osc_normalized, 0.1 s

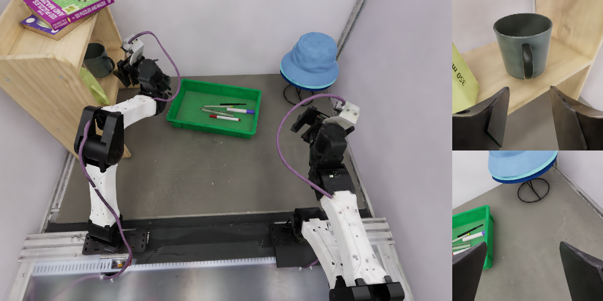R 282 -342 262, 94 -31 -17, -34 -89 -29, 86. L 535 289 276, 53 84 9, 85 -53 -1, 47. Camera -164 -40 861, 51 -3 -86, -5 -100 1

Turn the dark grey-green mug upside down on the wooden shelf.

[0.000, 0.000, 0.000, 0.000, 0.000, 0.000, -1.00, 0.023, 0.053, 0.004, 0.000, -0.003, 0.025, -0.11]
